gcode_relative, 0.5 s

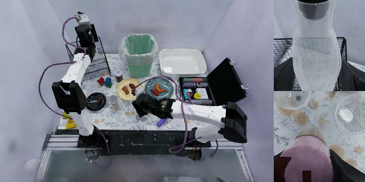R 174 16 130, 50 46 -73, 65 -76 -4, 47. L 582 340 349, 94 33 -10, 33 -94 -4, 49. Camera -119 25 848, 50 1 -87, 0 -100 -2

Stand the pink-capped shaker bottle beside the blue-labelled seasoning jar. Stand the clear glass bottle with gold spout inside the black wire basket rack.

T1 G91 G1 X-0.4 Y-0.4 Z0.0 A0.0 B0.0 C0.0 S2.0
T2 G91 G1 X13.8 Y-4.9 Z-2.3 A0.0 B-0.3 C-0.1 S7.5
